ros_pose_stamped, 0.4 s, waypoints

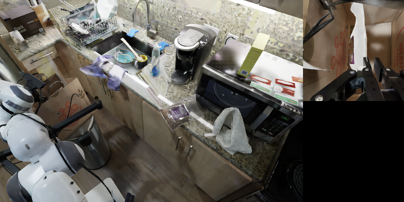R 871 -76 70, 28 -42 -86, -93 -34 -14, 13. Camera -6 -142 889, 47 -39 -79, -63 -78 0
pose: {position: {x: 0.8708, y: -0.0764, z: 0.0698}, orientation: {x: 0.779, y: -0.569, z: 0.247, w: 0.088}}
gripper: {position: 0.0128}

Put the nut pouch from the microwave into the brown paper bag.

pose: {position: {x: 0.8746, y: -0.0756, z: 0.0672}, orientation: {x: 0.782, y: -0.571, z: 0.241, w: 0.070}}
gripper: {position: 0.0261}
